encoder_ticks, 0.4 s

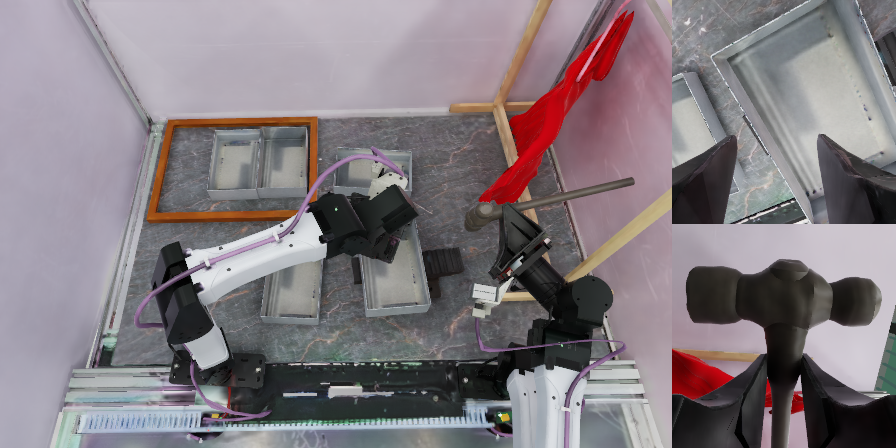R joints -13 17 20 9 -53 -96, 230 -235 326, 74 66 11, -26 12 96, 26. L joints -62 95 91 -56 -23 -35, 224 -11 216, 56 -21 -80, -35 -94 0, 59. Camera -165 30 998, 48 4 -88, 5 -100 -2
1905,2247,2278,2149,1440,955,26,1345,3131,3080,1406,1783,1651,59

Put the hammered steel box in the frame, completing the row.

1906,2245,2282,2167,1439,947,0,1476,3152,3057,1591,2147,2199,60
